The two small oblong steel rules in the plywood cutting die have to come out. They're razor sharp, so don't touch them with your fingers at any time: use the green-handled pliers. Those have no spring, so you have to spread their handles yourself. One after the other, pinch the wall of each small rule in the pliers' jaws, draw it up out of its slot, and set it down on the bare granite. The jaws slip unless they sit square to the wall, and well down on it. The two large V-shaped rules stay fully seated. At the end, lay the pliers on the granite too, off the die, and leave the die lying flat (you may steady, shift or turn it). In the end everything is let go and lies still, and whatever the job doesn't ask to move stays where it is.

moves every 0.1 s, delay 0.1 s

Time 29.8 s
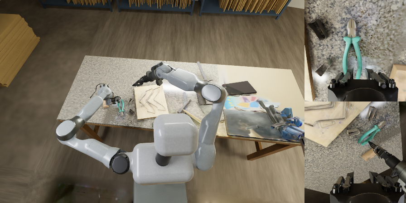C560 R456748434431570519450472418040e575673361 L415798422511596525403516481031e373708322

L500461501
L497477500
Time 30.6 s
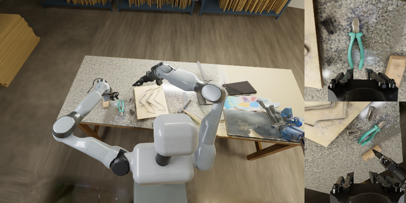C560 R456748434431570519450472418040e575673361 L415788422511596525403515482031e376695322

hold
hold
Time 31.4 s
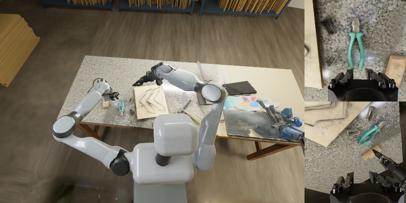C560 R456748434431570519450472418040e575673361 L415788422511596525403515482031e376695322

done
